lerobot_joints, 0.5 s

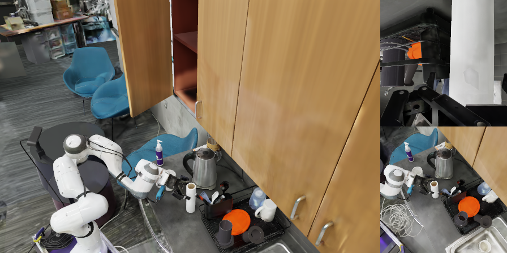R joints -105 -62 86 -147 -53 190 121, 525 -226 150, 43 -78 -45, 87 48 -1, 88. Camera -252 -939 1341, 60 56 -57, 68 -73 0
{"j1.pos": -105.1, "j2.pos": -62.5, "j3.pos": 85.7, "j4.pos": -147.1, "j5.pos": -53.4, "j6.pos": 190.0, "j7.pos": 120.7, "grip.pos": 100}

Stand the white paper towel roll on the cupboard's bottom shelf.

{"j1.pos": -104.7, "j2.pos": -61.6, "j3.pos": 85.6, "j4.pos": -147.5, "j5.pos": -53.0, "j6.pos": 189.6, "j7.pos": 120.1, "grip.pos": 100}
